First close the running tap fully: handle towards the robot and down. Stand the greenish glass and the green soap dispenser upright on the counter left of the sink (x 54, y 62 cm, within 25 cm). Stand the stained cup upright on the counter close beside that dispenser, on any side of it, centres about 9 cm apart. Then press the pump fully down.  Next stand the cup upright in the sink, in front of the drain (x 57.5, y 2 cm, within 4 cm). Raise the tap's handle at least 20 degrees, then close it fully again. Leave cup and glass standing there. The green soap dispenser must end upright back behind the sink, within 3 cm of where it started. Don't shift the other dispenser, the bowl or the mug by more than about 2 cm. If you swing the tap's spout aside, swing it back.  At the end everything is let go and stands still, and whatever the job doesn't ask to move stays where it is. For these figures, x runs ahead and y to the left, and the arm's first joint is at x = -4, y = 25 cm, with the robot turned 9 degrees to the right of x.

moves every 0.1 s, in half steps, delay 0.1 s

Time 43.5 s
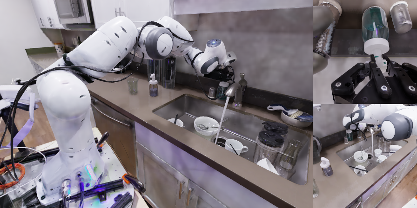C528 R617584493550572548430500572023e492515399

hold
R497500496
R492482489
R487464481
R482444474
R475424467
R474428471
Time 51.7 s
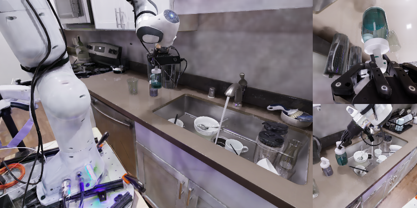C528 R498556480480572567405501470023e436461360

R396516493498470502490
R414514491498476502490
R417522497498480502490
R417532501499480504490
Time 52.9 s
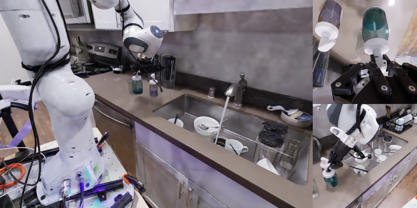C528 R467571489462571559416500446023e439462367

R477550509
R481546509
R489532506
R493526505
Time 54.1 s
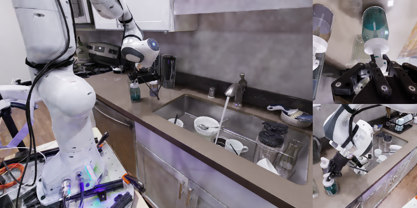C528 R464583491461571559416500445023e444464374

R498506498
R498506498
R498506498
R498506498
R497506496
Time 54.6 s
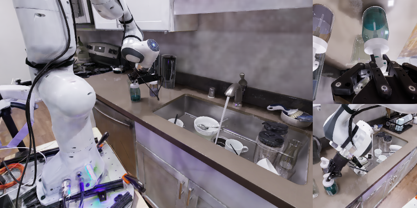C528 R464583491462571559416500445023e444464375

R497506496
R499506496
R499506496
R499506496
R499506496
R499506496
R499506496
R499506496
R499506496498500500532
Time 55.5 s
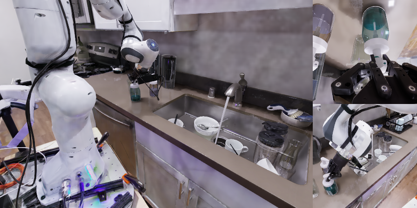C528 R464583491462571559416500445023e444464375

R499506496498500500532
R499506496498500500532
R498500498498498500523
R500490500500498500514
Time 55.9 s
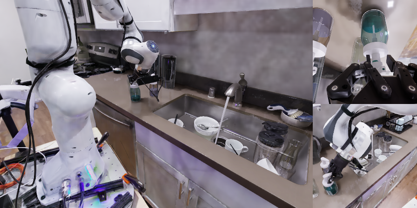C528 R464586490462572558416499446050e445465375

R500484502502498498505
R500484502
R500484502
R500486502
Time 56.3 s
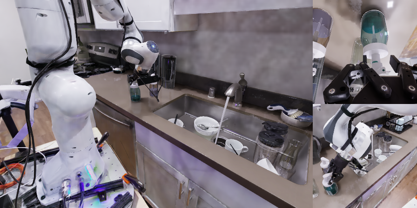C528 R464585491462572558416500445055e445465375

R500490500
R498494498
hold
R497502496
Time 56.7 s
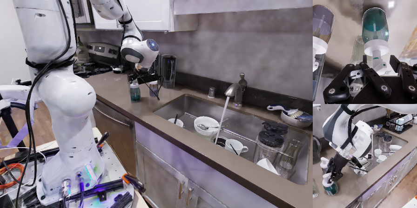C528 R464584491462572559416501445055e444464375

R509480479
R523456459
R544422434494498499500
R559396412490496497500
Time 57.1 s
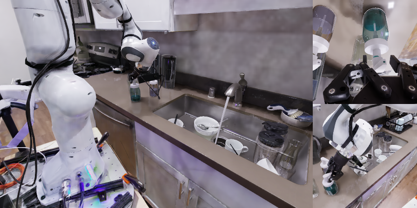C528 R466580489462573557417501445055e442463371

R572384400481492490481
R575382395472488484481
R574418404472488484485
R572452418476490485495
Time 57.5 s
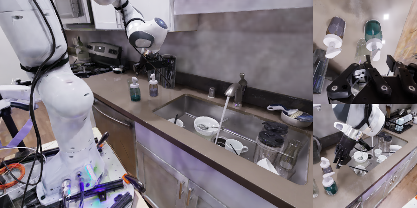C528 R478564475466582546420501440035e435461361

R573484430478490489500
R556500452483492494500
R557518458485492496500
R561530460488492498500
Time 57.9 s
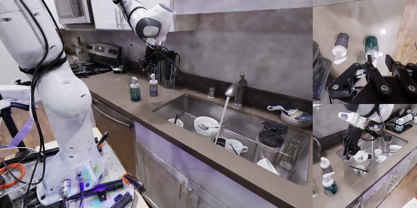C528 R488561465472589536422501437036e433460358

R569542457487492496500
R560536468490494499500
R562538468492492499500
R566540465492490497500
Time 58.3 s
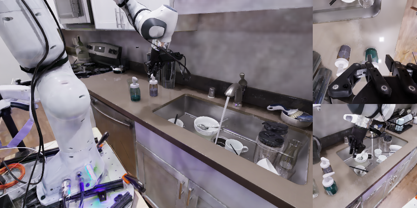C528 R496566458475592530422500437036e435460359

R575546458491488495500
R564538467494488497500
R567542469493488495500
R570544467491488493500
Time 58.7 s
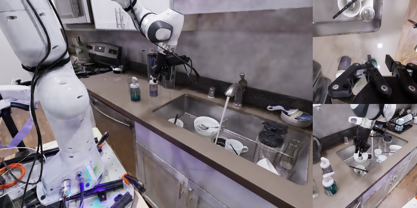C528 R504572451478595524424499434036e439461361

R578548462491488491500
R569542473493490495500
R573544470493492495500
R576548468493490493500
